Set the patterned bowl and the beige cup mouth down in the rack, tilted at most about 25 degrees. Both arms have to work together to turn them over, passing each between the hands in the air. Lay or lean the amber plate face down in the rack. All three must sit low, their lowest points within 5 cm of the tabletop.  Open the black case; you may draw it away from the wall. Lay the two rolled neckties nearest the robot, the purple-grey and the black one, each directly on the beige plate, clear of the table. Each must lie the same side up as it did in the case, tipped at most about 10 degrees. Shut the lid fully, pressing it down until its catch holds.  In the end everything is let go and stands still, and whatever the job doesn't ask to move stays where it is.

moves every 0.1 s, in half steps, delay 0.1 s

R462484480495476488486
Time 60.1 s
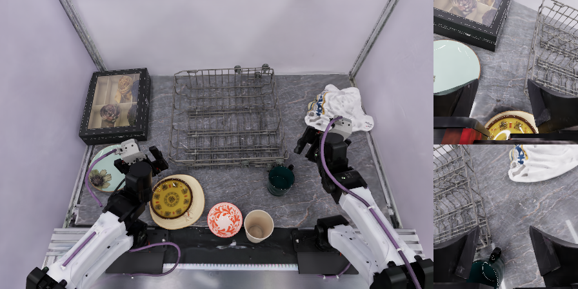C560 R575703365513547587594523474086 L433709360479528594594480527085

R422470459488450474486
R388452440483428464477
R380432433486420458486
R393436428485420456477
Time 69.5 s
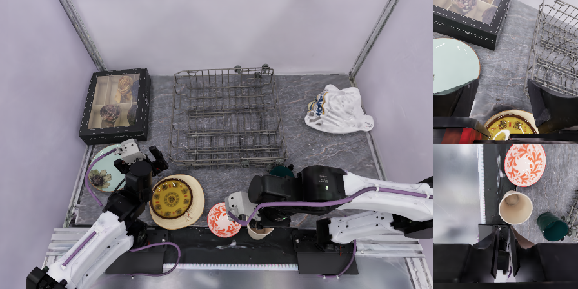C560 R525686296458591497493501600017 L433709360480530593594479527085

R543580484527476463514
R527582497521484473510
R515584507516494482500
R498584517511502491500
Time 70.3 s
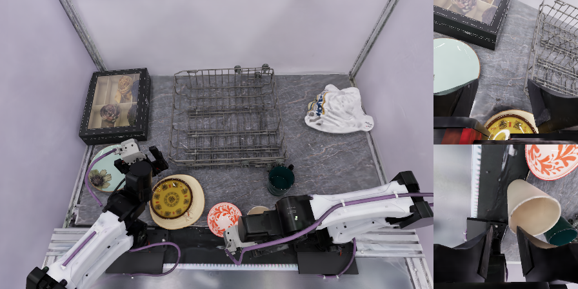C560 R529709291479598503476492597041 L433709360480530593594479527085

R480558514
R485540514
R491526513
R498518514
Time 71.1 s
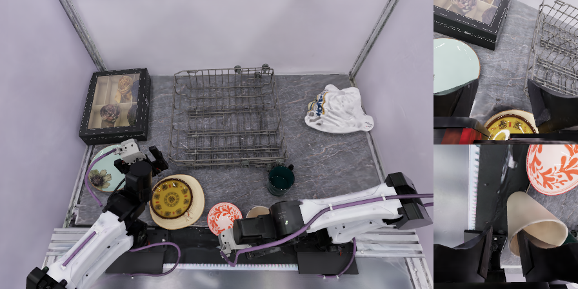C560 R526716291476597503476491597041 L433709360480530593594479527085

R505508510
R500504506
hold
hold
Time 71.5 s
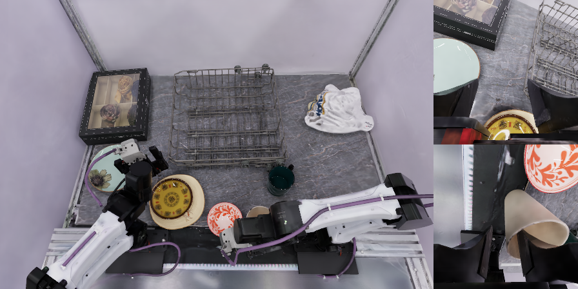C560 R527718292477597505477490597041 L433709360480530593594479527085

hold
hold
hold
R501500498498500499460
R501500498498500499460
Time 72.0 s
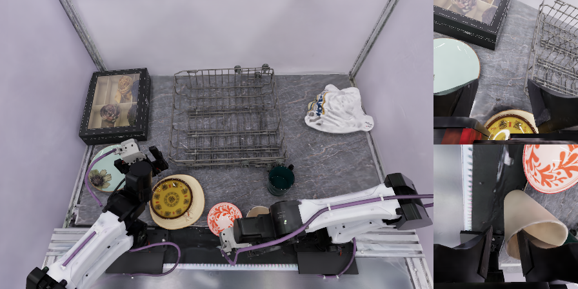C560 R526718293477597505477489597041 L433709360480530593594479527085

R501500498498500499471
R506500500498500499494
R504498498498500499494
R504498498498500499494
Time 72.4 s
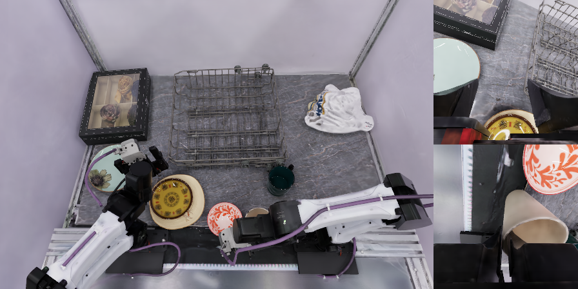C560 R526718293477597505477489597007 L433709360480530593594479527085

R504498498
R504498498
R504498498
R506500500
R506476500
R504452501
R503418500496504505494
R491388498493508515494
R489366498485514524494
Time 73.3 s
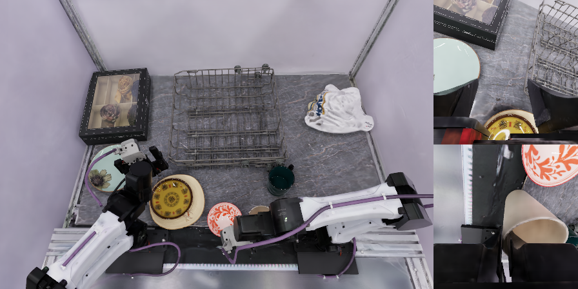C560 R528712293479598505477490597007 L433709360480530593594479527085

R494356500478520529494
R494362522469530536494
R492372540461538543494
R486396565454542550494 L526478501496514478500
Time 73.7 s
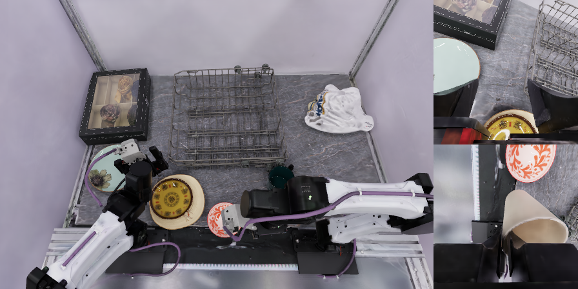C560 R526693297466594499491497600007 L433709360480530593594479527085

R476412577450538557494 L552456500491528455500
R465426583449532565494 L577434500488540434500
R452428586451528572494 L589432498483546425500
R438424590456526578494 L603446491477552419500
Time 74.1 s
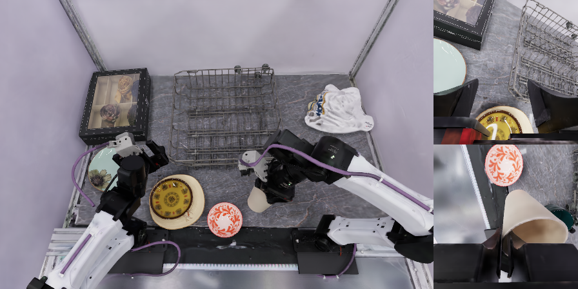C560 R528684313446584494524522594007 L439700361496532595591462517085

R429418597459526584494 L612454486473558418500
R428414604464528585494 L617452485471560417500
R431410610465530586494 L618442483475560415500
R434410612464534585494 L615428483477560414500
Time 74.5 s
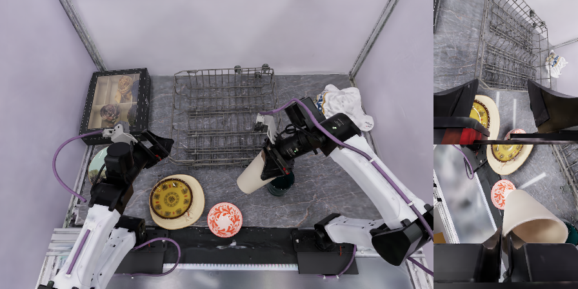C560 R525679327426567493535548581007 L449692361524537590577436505085

R439412614461536582494 L614418485481558412500
R445414616459536581494 L608402488487556412500
R448408621459538581494 L604392490491554410500
R452402625462538581494 L600384491494554410500
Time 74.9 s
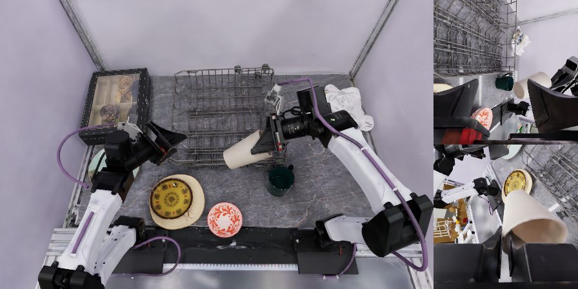C560 R519674345408540505535573558007 L464686359559533574547412502085

R456394631462542581494 L597384489494554410500
R466404600474530567494 L570412486498540435500
R477414573485520554494 L538442483501526459500
R485426545496512539494 L510462482506512478500
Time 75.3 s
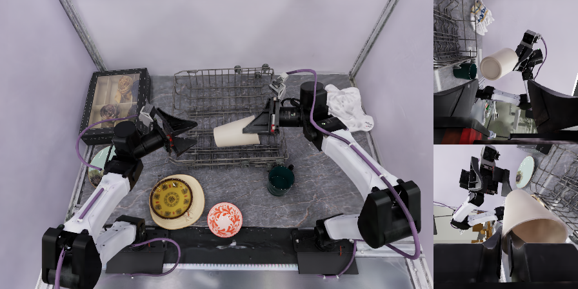C560 R514669361403516520522592533007 L479673361583508556507400504085

R490436523507506525494 L502476486508506488500
R494448510513502516494 L499492489504504493500
R495462506512502510494 L499500492
R496470505512502508494 L498506493
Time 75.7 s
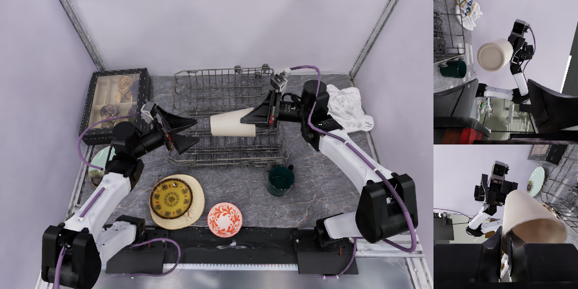C560 R513663365403507523514595528007 L480668359585501553500400502085

R496474505512502508494 L500506497
R497476503513500506494 L498504499
R496480502512500505494
R497486500510500504494
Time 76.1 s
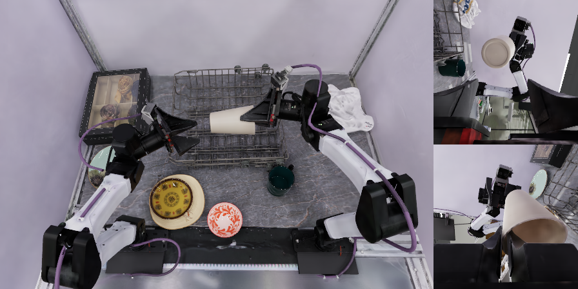C560 R513661366403504524511595529007 L480668358586499552499400501085

R497492500507500501494
L499504502
hold
hold
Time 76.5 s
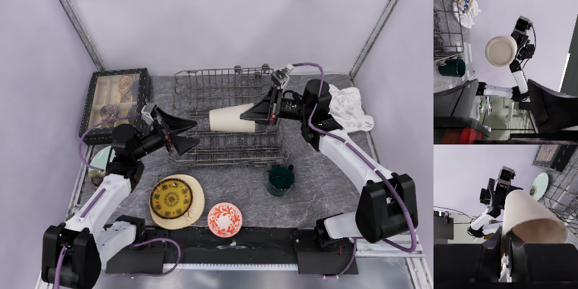C560 R513660366403502524510594532007 L480668358586499552499400501085

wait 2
L519506511
L537508521500500497500
L553512533
L560508541502498494500
L554494547505492491500
L550476549509490489500
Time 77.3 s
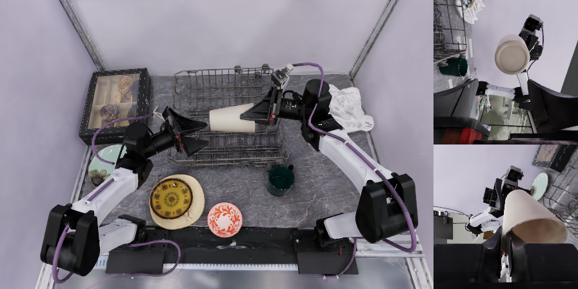C560 R513660366403502524510594533007 L486673360588502548500400505085

L546462548511490491500
L543454548512490492500
R500496494 L537458543511492494500
R500496494 L531466537508492494500
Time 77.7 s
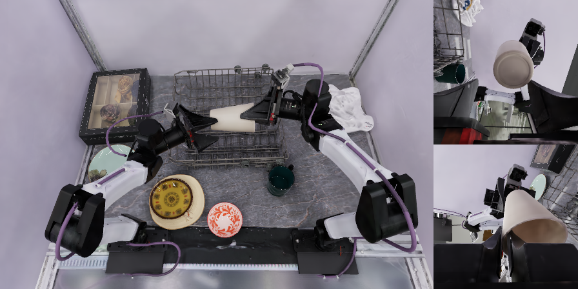C560 R513660367403503526512594532007 L494674365587501549498400505085

R500496494 L519470530507492495500
R500496494 L513474525507492495500
R500496494 L507476519505494497500
R500494494 L507476519504494495500
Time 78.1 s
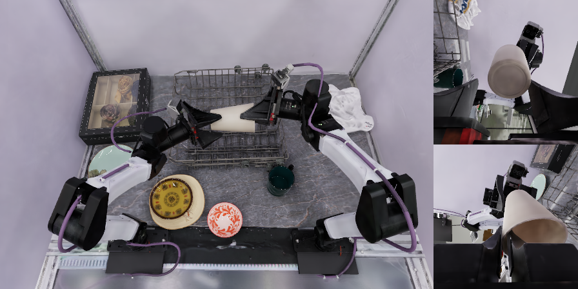C560 R513661367403503526512594532007 L497673367587499550497400503085

R500496494 L507478517504494495500
R498496496 L507478517504494495500
R500496497 L507480514503496497500
R500496500 L503482508
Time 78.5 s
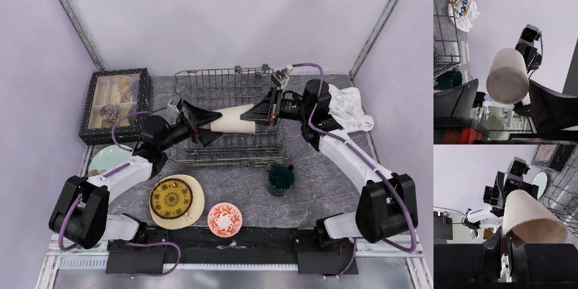C560 R513661366403503524511594532007 L497673368586499551497400503085

R500496503 L502488504
R500496503
R500496503
R500496503
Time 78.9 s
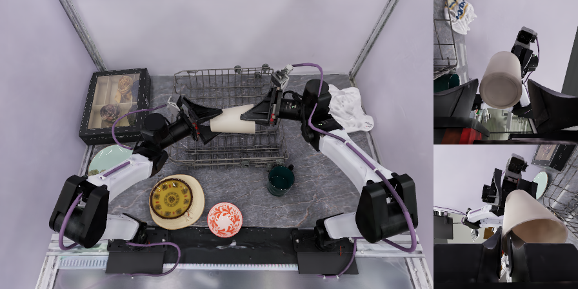C560 R513660366403503524511594532007 L498670369585497552496400501085

R500496503
R500496503
R500496503
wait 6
L500502497500500500460
L500502497500500500460
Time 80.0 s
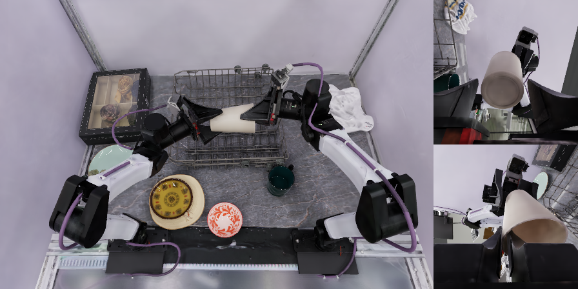C560 R513660366403503524511594533007 L498670369585497552495400501085

L498502499500500500460
L498502499500500500460
L500502497500500500460
L498502499500500500460
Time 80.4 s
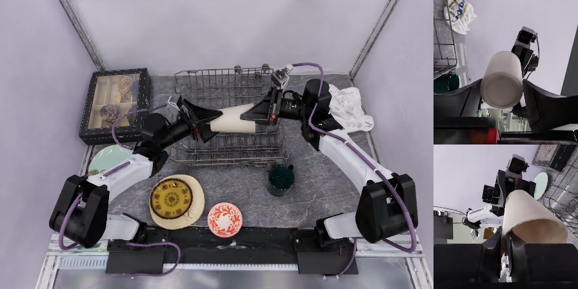C560 R513660366403503524511594533007 L498670369585497552495400501068

R500500500500500500529
R500500500500500500529
R500500500500500500525
R500508500
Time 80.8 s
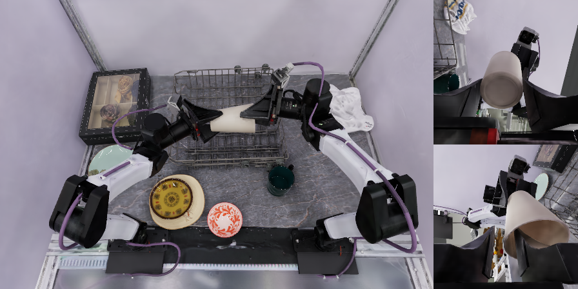C560 R513659366403502524510594534033 L498670369585497552495400501068

R499514502
R499514502493500499500
R499514502493500499500
R535512493
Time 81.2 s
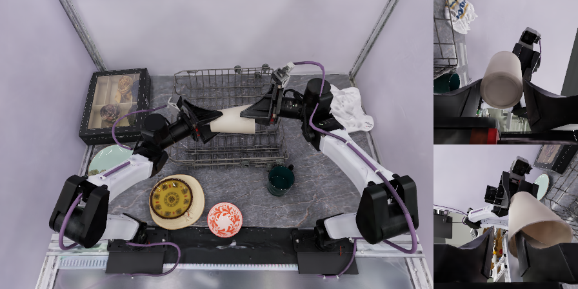C560 R513658366403501524510593535035 L498671369585497552496400502068

R573512483
R604512474
R622512463496498499500
R581516459494490498500 L495504512509508523490
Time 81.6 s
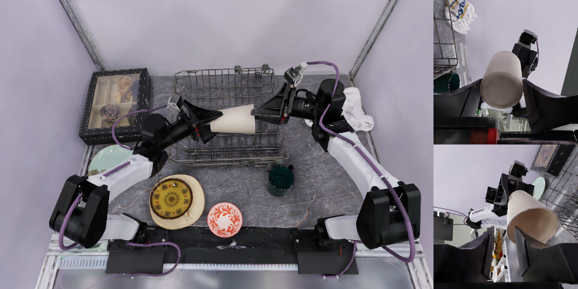C560 R523657366404501529511593535035 L498671369585497552496400502068

R540522463493486499500 L490510523516514548490
R508526472491484498500 L487512534525522569490
R500528479490488499500 L483510538531526580490
R502526486491492498500 L481534531528530587490
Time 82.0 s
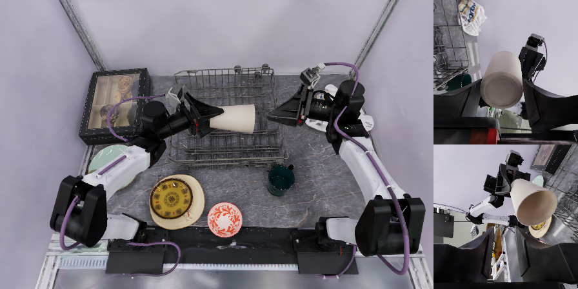C560 R531656363404501528511593536035 L497669374587508549514401493068

R502524489493492499500 L479558521519532594490
R501522490493494499500 L471570515517532597490
R502516494494496500500 L465568512517530597490
R501510498 L461564508518528595490
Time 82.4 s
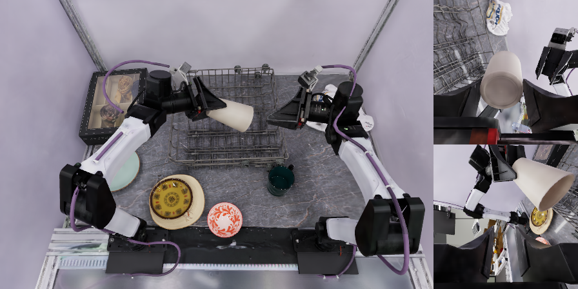C560 R531658361403502525510594534035 L496671381583536542549416475068

R502504501 L458560506518528592490
L457560500519528588490
R502500504 L455558500519528585490
R500500503 L452556501519526585490
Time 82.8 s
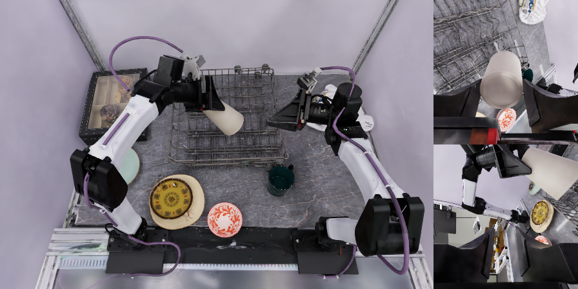C560 R531659361403502524510594533035 L493678385568562539573445460068

L452548506519524582490
L452544509521524582490
L448542511521524582490
L455528506516516561490
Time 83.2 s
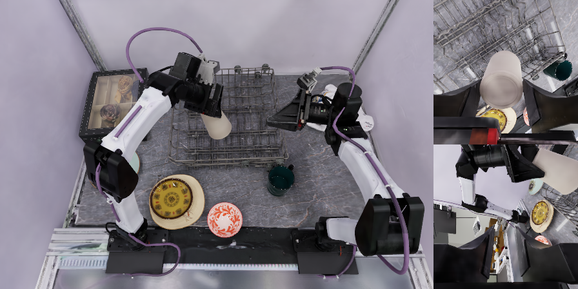C560 R531659361403502524510594533035 L490685387550577540582474448068

L463512503510510540490
L469498499504504522490
L477490499502502513490
L483490498501502508490
